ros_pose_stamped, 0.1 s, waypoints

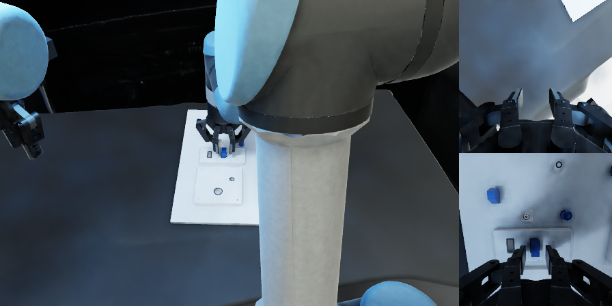R 519 -94 50, 0 0 -100, -19 -98 0, 27. L 328 247 311, 0 2 -100, -69 -72 -2, 36. Camera -124 0 723, 67 -11 -73, -16 -99 0
right_pose: {position: {x: 0.5186, y: -0.0942, z: 0.0497}, orientation: {x: 0.995, y: -0.096, z: -0.001, w: 0.000}}
right_gripper: {position: 0.0271}
left_pose: {position: {x: 0.3282, y: 0.2466, z: 0.3106}, orientation: {x: -0.928, y: 0.373, z: 0.002, w: 0.011}}
left_gripper: {position: 0.0359}

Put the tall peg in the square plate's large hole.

right_pose: {position: {x: 0.5207, y: -0.0922, z: 0.0582}, orientation: {x: 0.995, y: -0.096, z: 0.003, w: 0.001}}
right_gripper: {position: 0.0272}
left_pose: {position: {x: 0.3282, y: 0.2466, z: 0.3096}, orientation: {x: -0.927, y: 0.374, z: 0.004, w: 0.009}}
left_gripper: {position: 0.0357}
